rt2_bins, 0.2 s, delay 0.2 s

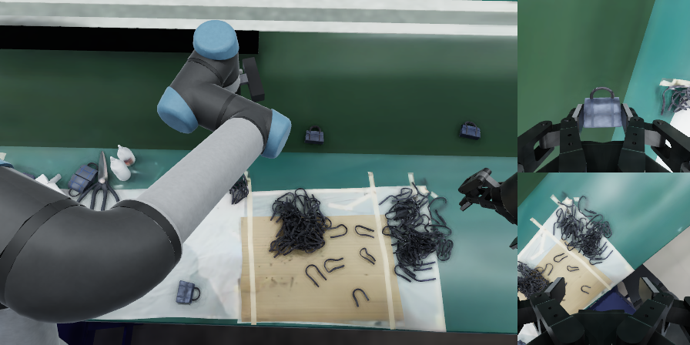R 324 -302 300, -3 0 -100, -67 -74 2, 85. L 622 152 84, 1 0 -100, -97 -26 -1, 42. Camera 121 65 988, 38 1 -93, 3 -100 0

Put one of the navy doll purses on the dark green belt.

0 128 128 128 128 128 128 0 132 106 119 128 128 132 249
